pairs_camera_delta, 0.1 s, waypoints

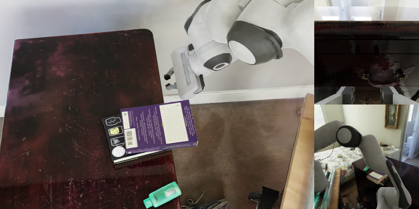R 39 -79 1349, -81 42 41, -12 -81 58, 31. Camera 978, 0 -59 -81

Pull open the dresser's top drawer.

position x=-13 y=+7 z=+6 rotation rx=-0.1 ry=+0.0 rz=-0.1 grip=+2
